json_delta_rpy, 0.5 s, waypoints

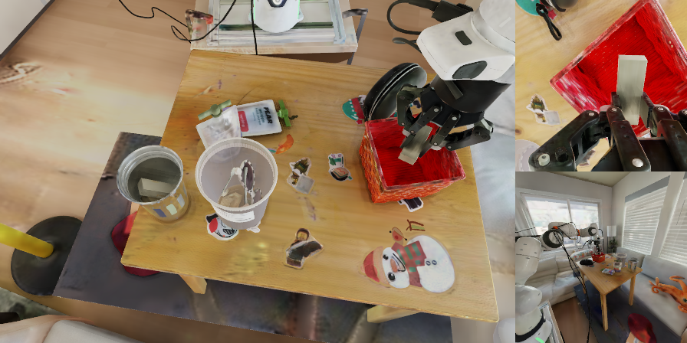R 711 186 106, 6 -11 -99, 55 84 -6, 25. Camera 989 -67 557, -46 0 -89, 1 100 -1

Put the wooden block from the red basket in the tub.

{"arm": {"position": {"x": -7.7, "y": -4.3, "z": 7.2}, "rotation": {"roll": -0.8, "pitch": 1.0, "yaw": 0.1}, "grip": 0.00}}
